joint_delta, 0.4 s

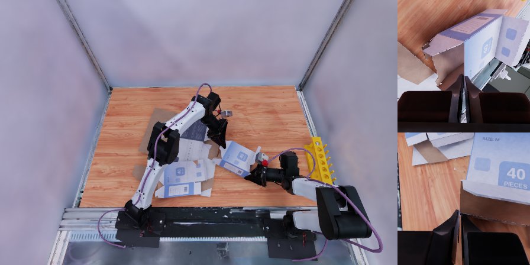R joints 6 76 14 15 -63 -36, 205 -143 37, 20 92 -34, 96 -26 -13, 4. L joints -31 140 126 -70 45 -9, 331 -37 92, -31 -65 -70, -27 -64 72, 2. Camera -146 34 953, 53 5 -85, 6 -100 -2

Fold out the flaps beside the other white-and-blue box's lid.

R521458468578579605496 L503496495506491498498
